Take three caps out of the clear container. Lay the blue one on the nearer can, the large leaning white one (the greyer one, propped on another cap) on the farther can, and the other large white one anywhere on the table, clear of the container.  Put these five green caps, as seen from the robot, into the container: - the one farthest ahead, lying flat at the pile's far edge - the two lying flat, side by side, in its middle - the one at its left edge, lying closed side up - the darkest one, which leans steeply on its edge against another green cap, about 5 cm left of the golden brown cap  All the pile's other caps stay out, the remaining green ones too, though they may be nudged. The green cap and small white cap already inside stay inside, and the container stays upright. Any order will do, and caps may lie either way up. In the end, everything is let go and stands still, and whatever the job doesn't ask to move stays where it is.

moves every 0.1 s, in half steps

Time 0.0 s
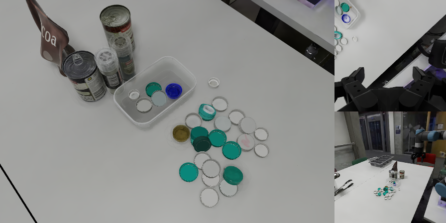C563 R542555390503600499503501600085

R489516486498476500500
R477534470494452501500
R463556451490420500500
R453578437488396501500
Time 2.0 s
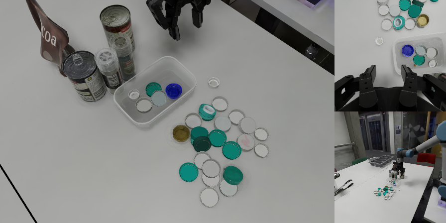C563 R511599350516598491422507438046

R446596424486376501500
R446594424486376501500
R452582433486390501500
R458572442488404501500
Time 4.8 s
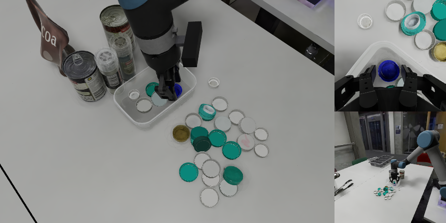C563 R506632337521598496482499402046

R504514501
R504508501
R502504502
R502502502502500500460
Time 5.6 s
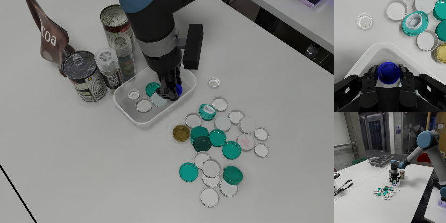C563 R507633337521598496482500402036

R482404504500500500464
R482372502500500500464
R482352500
R485390499
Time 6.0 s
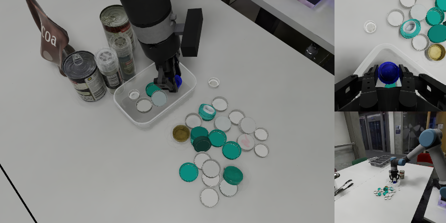C563 R506622337522597497482501402036

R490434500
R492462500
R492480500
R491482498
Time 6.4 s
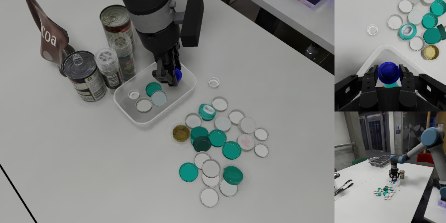C563 R506618337523597497482501402036

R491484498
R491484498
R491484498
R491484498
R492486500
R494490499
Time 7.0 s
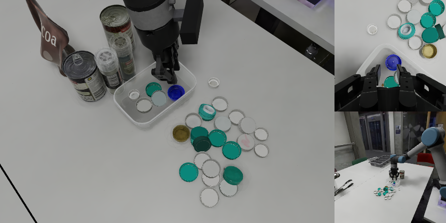C563 R505616337521598496482500402027

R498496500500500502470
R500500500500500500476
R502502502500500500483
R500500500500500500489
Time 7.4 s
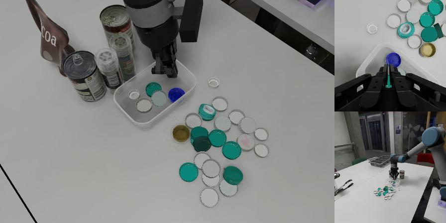C563 R505615337521598496482500402003

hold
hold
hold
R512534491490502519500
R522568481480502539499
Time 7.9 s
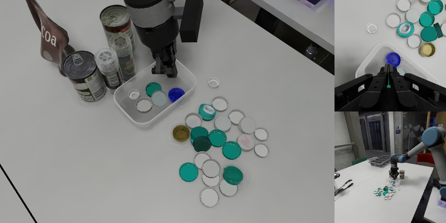C563 R505616337518598495482498402001

R520592479481502537499
R518604482484502530499
R513592487491502516499
R513582493495500507499
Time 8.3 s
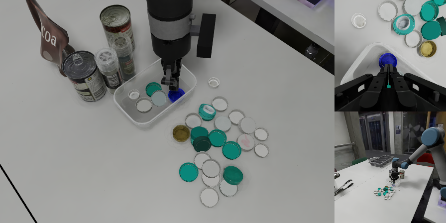C563 R506626334504599488482488402001

R512562497
R512546499
R506532511
R502524520
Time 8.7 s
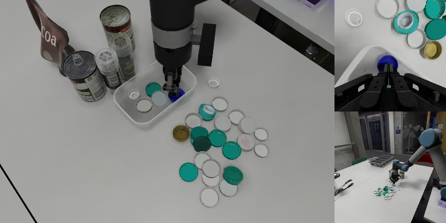C563 R506630334503599487482487402001

R498518529
R494514536
R491514541
R491512543
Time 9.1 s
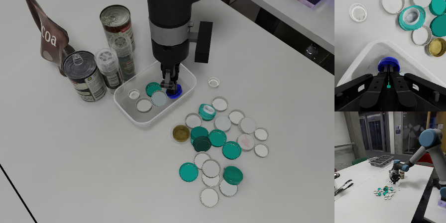C563 R504631336502599486483487402001

R493510541
R496510536
R500500500500500500499
R500500500
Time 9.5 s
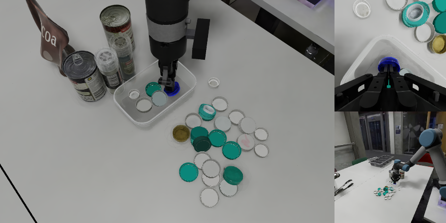C563 R503631338502599486483486402001

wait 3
R500496502
R502490502
R499450504501500496499
R493410506505500493499
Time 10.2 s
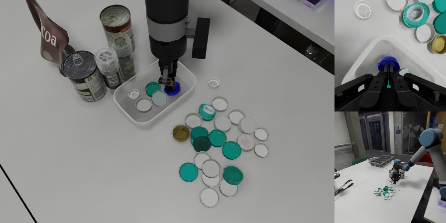C563 R504630338503599486483487402001

R486392501515500474540
R479384496525498456540
R483412496522498460540
R487438495516498472540
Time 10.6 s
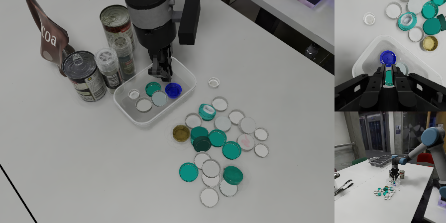C563 R502618338516598494482497402019

R493466497509500484534
R498486498505500493519
R498496498501500496505
R498500500500500498505
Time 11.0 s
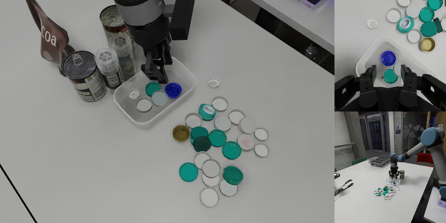C563 R501615338521598496483500402045

hold
hold
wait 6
R514532499502490498500
R526566498502480498500
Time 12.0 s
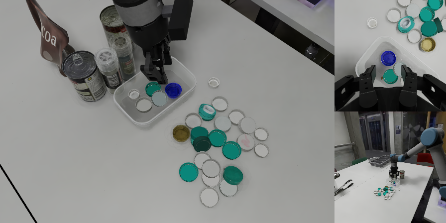C563 R501616338522598496483500401046

R530594497502480498500
R534612499500484498500
R529602500500490498500
R525584501
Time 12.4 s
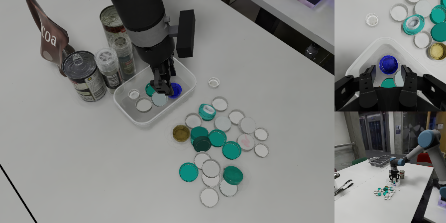C563 R504627337523597498490500400046

R518560500
R515540501
R510524500
R508514500
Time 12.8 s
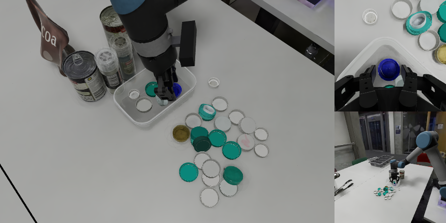C563 R505633337523597498491500400046

R506508501
R506504501
R506502501500500500460
R506502501500500500460
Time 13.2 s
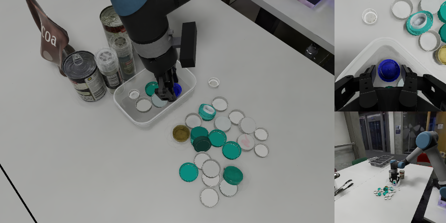C563 R506633337523597498491500400046

R504500501500500500460
hold
R490452502500500500464
R482406502500500500464
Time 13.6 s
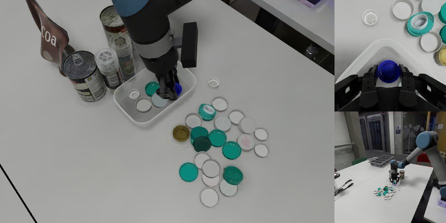C563 R506633337523597498491500400036

R482374502500500500464
R482354500
R485392499
R489434498
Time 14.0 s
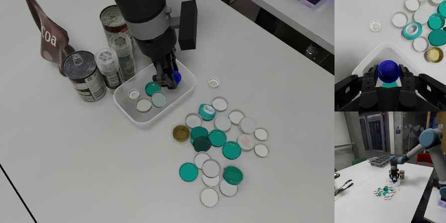C563 R505620338524597499491501400036

R491462498
R491478498
R491482498
R491482498
R491482498
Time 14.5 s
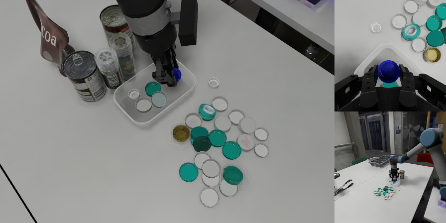C563 R505618338524597499491501400036

R491484498
R494488499
R494492499
R496496501
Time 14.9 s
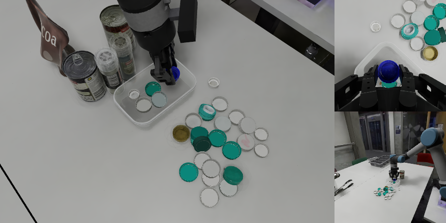C563 R504616337523597498491500400036

hold
hold
R502504502
R502504502
R502504502
R502504502
R502504502
R502504500
R502504500
R502504500
R502504500
R502504500
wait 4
R484464520503510503490
R466426540503520505490
R437378569504532509490
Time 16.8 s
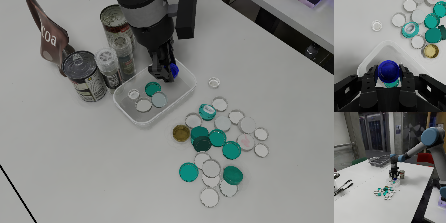C563 R503614339523597498488501401036

R414338593505542513490
R384352622504548518490
R362376647504552520490
R350422664504552520490
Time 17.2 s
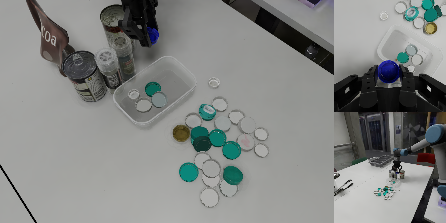C563 R491599352517599497470502405036

R342462674504550518490
R358496656503544516490
R374520636503540516490
R419548587502526510490
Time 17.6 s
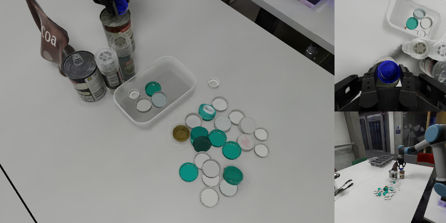C563 R474598371510599496452501412036

R461570545501514506490
R486562519500506502490
R499546504
R500528502
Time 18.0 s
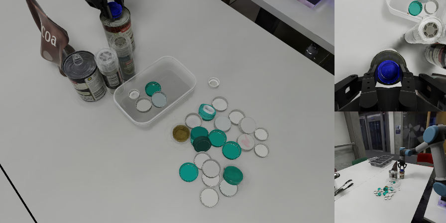C563 R471605375508600496448501414036

R500514502
R500506502500500500514
R500500502500500500509
R500498500500500500509
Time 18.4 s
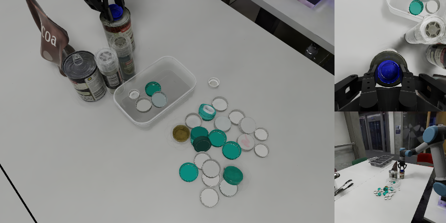C563 R471606375508600496448501414036

R500498500500500500509
R498498500500500500509
hold
hold
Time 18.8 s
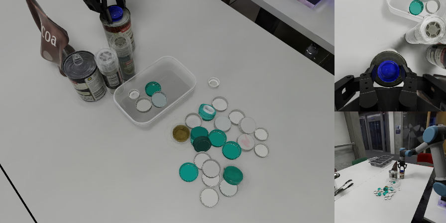C563 R471606375508600496448501414045

hold
R504464491500504502500
R508432482500508502500
R534424441499532506500
R557426404501554512500
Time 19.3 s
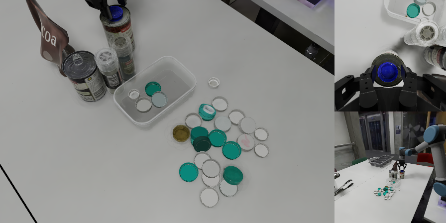C563 R472602372508600496444501417045

R583442365501572516509
R604460338500582516509
R613478326500586518509
R619492322500586518509
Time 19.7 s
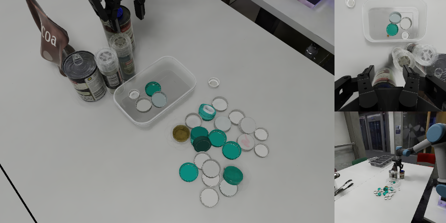C563 R483598355501600496421498439052

R609534337500588518500
R599572353500590518500
R576592389500578516500
R558604418499566513500
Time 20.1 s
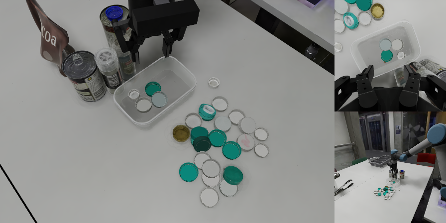C563 R495604337492600497405491470054

R538580451500544508500
R523554472499526504500
R512532487500512502500
R507516494
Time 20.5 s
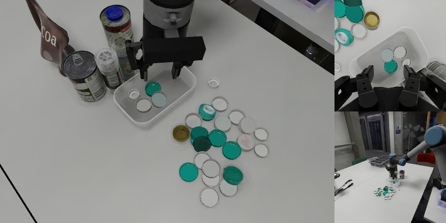C563 R498611332489599498402489484054

R504508499
R504504499
R502504502
hold
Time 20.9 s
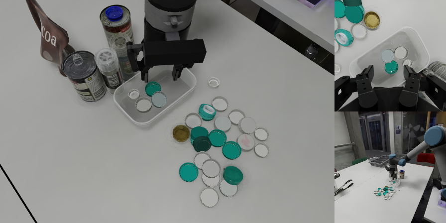C563 R498612332489599499402489485054

hold
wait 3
R499532494
R497568488498500502500
R494596489
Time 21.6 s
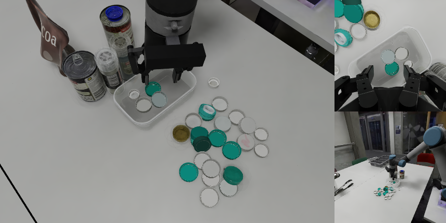C563 R498616332489599499402489484054

R490614492
R489600494
R491582498
R494558499
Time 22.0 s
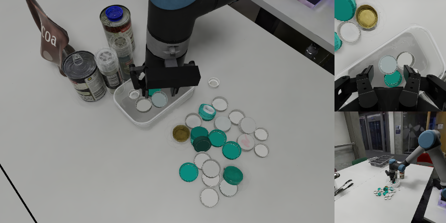C563 R497628331488599498402488484054

R494538499
R496522501
R496512501
R498504500
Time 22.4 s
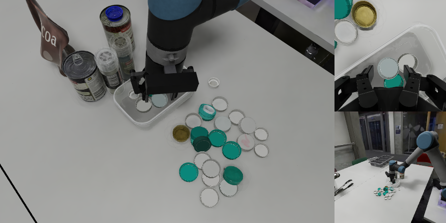C563 R497631331488599498402488484054

hold
R498500500500500500460
R498498500500500500460
R498498500500500500460
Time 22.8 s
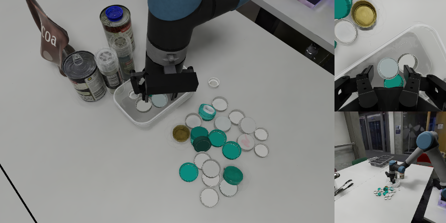C563 R497631331488599498402488484048

hold
R504450501500500500460
R511404502500500500464
R508374500500500500464
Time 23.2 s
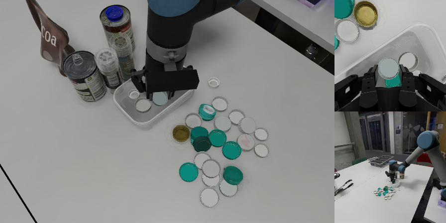C563 R497628331489599499402489484036

R506354499500500502464
R502392498
R499434496
R497464495
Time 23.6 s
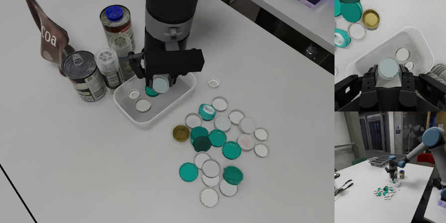C563 R498617332489599499402489484036

R497480495
R497484495
R497484495
R497484495
R497484495
R499484494
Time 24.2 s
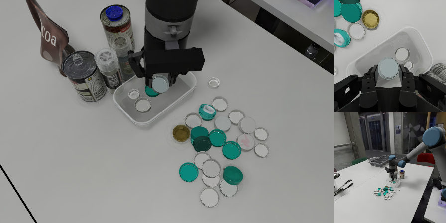C563 R498616331489599499402489484036

R499486494
R499490496
R500494498
hold
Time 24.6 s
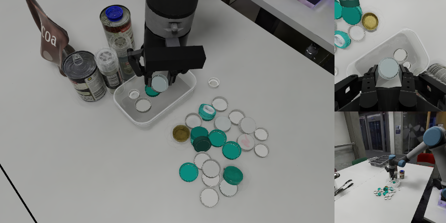C563 R498614331487599498402487484036

hold
R500504502
R500504502
R500504502
R500504502
R500504502
R500504502
R500504502
R500504502
R500504502
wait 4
R478468503504488489490
R452430504510476479490
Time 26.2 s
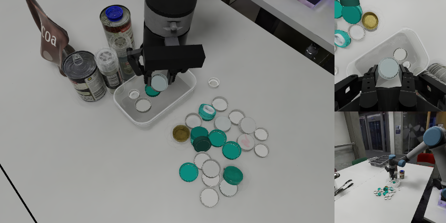C563 R497613331489599499402489483036

R413388507517458466490
R381354510521444456490
R341374513525436447490
R311404517527430445490
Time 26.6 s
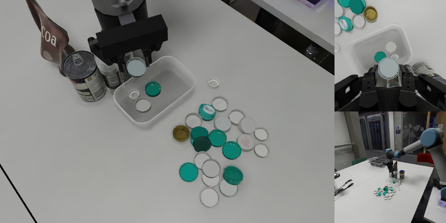C563 R483599332505600507407507463036

R296448520525434445490
R290484522524438450490
R325510522519448457490
R362528522517458466490
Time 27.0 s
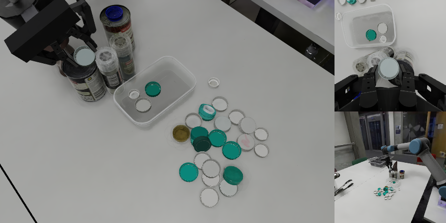C563 R459595334522595521424530443036

R425548523509474477490
R477564524506488489490
R502556518501496496490
R511542512
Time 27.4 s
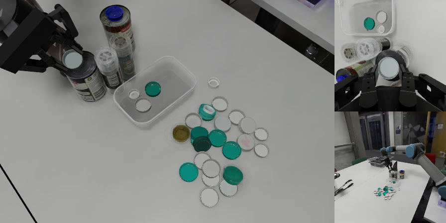C563 R453602337527593526431537438036

R510526508
R505506503
R502494500498500502514
R500488498498500502513
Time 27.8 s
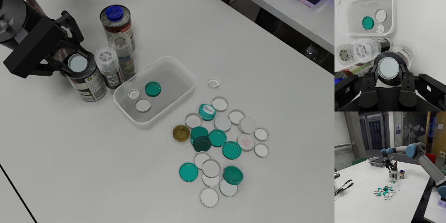C563 R454605337527593526431537438036

R500488498500500502513
R500488498500500502513
R500488498500500502512
R500488498
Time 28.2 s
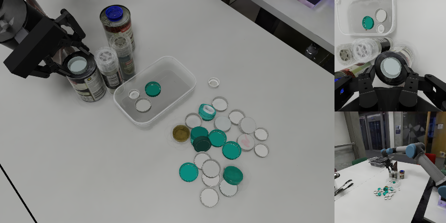C563 R454605338527593526431537438049

R500488498
R500488498
R500490498
R500492498
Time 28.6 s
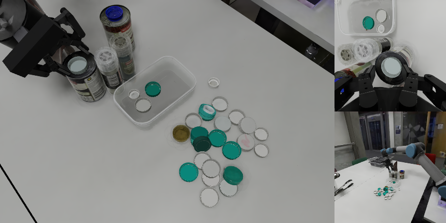C563 R454604337526593526431537438048

R500494498
hold
hold
hold
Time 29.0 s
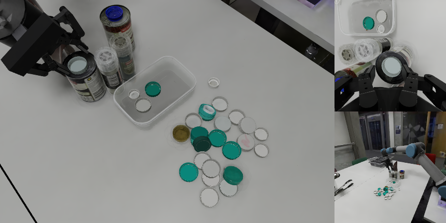C563 R454603337526593526430536438048

R508472490498504500500
R516442478497508503500
R571450468493534516500
R623466463488558527500
R673488460485578536500
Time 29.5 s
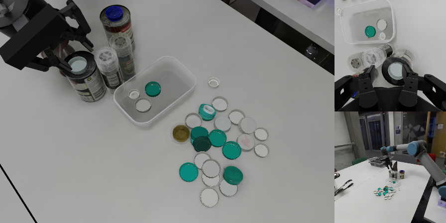C563 R461598334523595521422531446048

R710506460482590541500
R696538467482592541500
R672564472480590541500
R610598486483582536500
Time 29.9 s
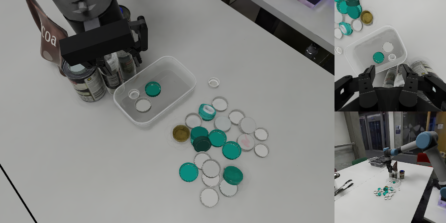C563 R483600329511599507403512478048

R554622494485574532500
R521602502488552521500
R505576503492530512500
R501548504497514505500
